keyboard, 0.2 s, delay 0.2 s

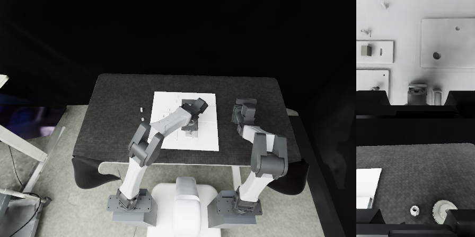R 324 917 572, 9 54 83, 99 0 -11, 33. L 51 920 486, -1 91 40, 100 3 -4, 29. Camera 969, 0 85 52, 100 1 0

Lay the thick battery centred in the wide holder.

L> x11
